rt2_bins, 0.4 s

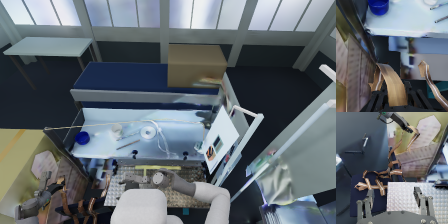R 244 193 197, -5 90 -44, 100 6 0, 71. L 333 623 54, 75 8 -66, 10 -99 0, 29. Camera -57 -58 1140, 69 -1 -72, 1 -100 2

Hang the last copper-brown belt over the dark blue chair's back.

0 128 128 128 128 128 128 1 161 136 66 128 143 143 255
